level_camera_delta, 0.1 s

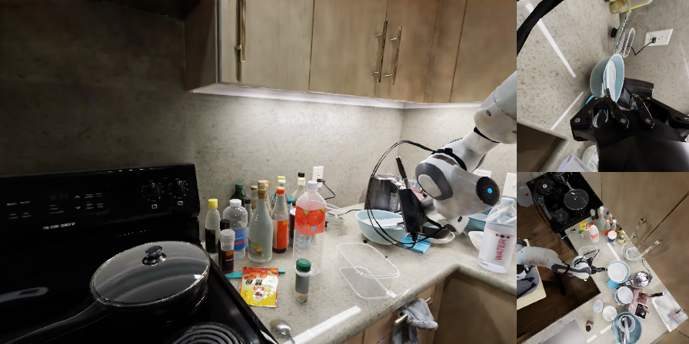R 526 339 863, -8 54 84, -4 -84 54, 38. Camera 490, 0 20 98, 100 -2 0

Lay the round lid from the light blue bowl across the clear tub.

R484516498501499499501
